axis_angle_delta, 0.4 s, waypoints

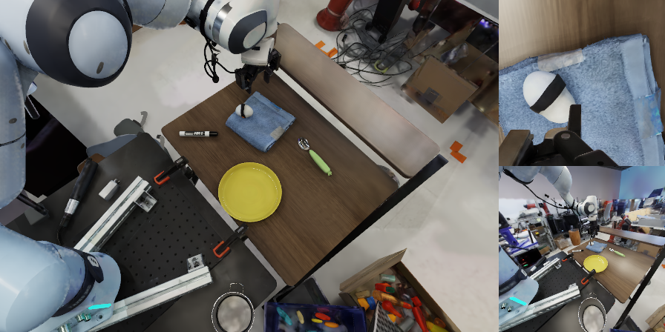R 661 186 79, 0 0 -100, 100 -6 0, 66. Camera 245 -275 821, 27 33 -91, 77 -64 0

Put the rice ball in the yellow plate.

position: -5.0 -0.6 -1.1; rotation: 0.00 0.00 1.00 26.3; gripper: 6.6
